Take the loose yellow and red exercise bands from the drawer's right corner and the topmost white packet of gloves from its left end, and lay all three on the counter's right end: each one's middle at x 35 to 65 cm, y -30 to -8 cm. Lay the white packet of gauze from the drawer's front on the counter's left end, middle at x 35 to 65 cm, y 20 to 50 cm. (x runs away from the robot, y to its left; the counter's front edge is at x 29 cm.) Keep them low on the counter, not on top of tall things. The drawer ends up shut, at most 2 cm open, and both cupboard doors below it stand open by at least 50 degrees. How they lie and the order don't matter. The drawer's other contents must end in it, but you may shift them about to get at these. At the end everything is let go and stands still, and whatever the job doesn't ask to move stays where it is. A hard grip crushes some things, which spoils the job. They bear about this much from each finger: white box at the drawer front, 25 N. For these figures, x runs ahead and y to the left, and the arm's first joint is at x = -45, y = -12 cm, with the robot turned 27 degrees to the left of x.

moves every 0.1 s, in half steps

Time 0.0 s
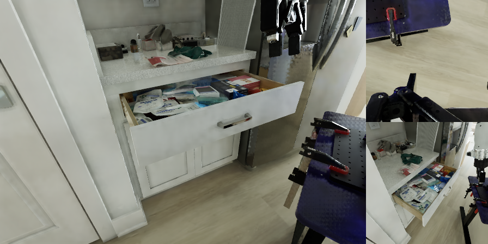C531 R552525344509596472424488436087e651421321

R479508512505490501500
R460516526512482500500
R435524540519472501500
R419528548522466501500
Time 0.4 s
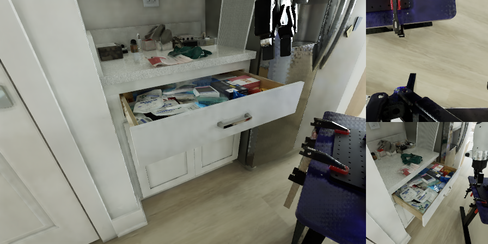C531 R548527347510597478429491430087e647420323

R409530551523464500500
R406532553523462500500
R405532556522462501500
R405530556522462501500
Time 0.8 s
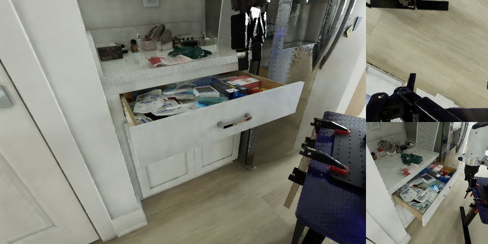C531 R536532354512599493443501418087e635419329

R405530556522462501500
R405528556522462501500
R404528554523462503500
R402528555523462503500
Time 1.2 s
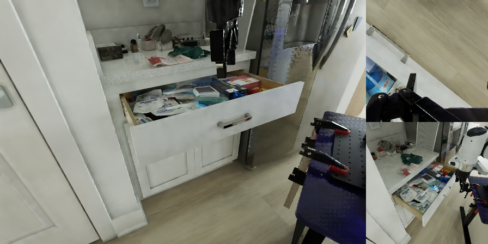C531 R524536362511599507459511410087e624421334

R404530554523462503500
R404530554522462501500
R404530554522462501500
R403528552522462501500
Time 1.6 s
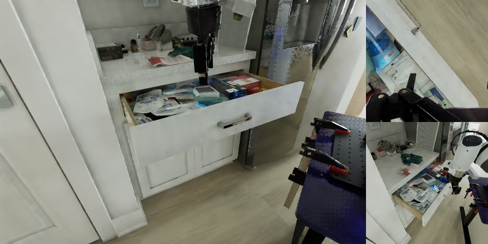C531 R513541370508598521476522406087e614424340

R402528550523462503460
R401528549523462503460
R402528550523462503460
R403528552523462500460
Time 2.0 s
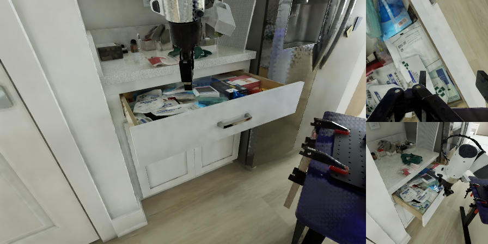C531 R500545377502594533492533406060e605428344

R402530555523464500468
R402530555524464502477
R402532555523466503487
R403534557523468503500
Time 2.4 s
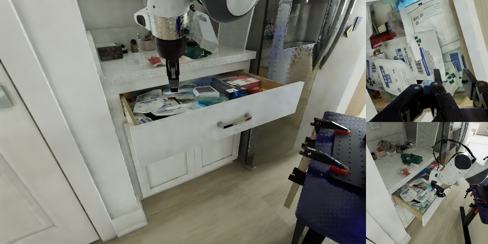C531 R489550384495590544507544410032e596434348

R406536557523470503500
R407538559525472504500
R409542558525476504500
R411544557524478505500
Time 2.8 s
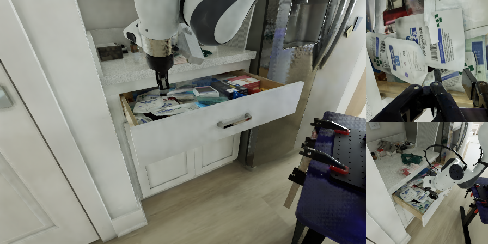C531 R478556392488584553519554418032e588441351

R411546557523484507500
R414546555523486507500
R431534540517492506500
R438530536516494507500
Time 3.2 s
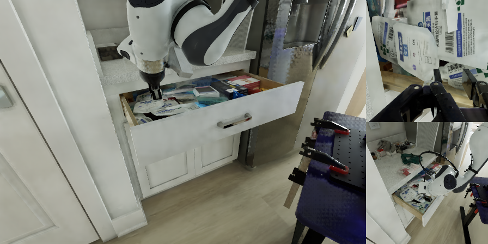C531 R469563399484579559524561424032e580449352

R441526534514496508500
R446522534515496510500
R452518528512496509500
R457516525511496507500
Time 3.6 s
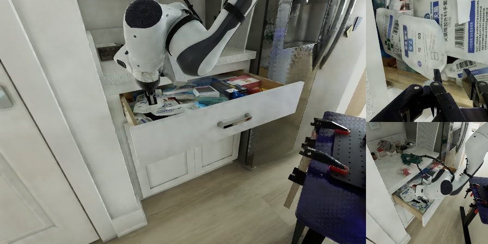C531 R464567403482576563524566428032e575454353

R461512521509496507500
R464510519509496507500
R467508519509498507500
R469508518509498507500
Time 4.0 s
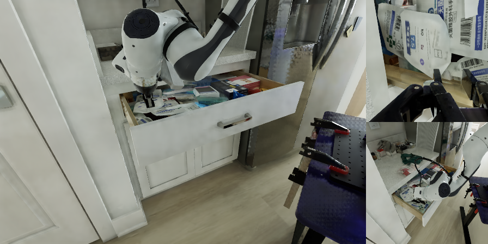C531 R461569405480574565524568430032e573458353

R471506517509498507500
R471506514509498507500
R475502512506498506500
R480500509505498504500
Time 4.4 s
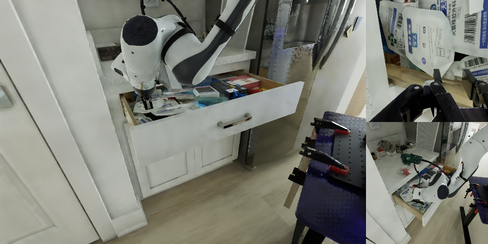C531 R460570406480572566523569432032e572460353

R483496507503498505500
R485494506503498505500
R485494506503498505500
R487496505505498504500
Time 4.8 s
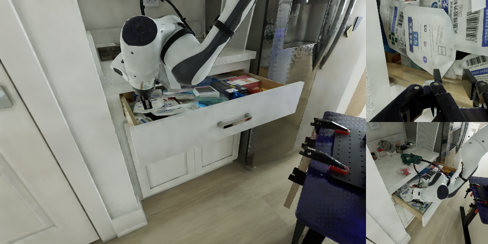C531 R459570407479572566523570432032e571460353

R489498504
R492500502
R496500500
hold
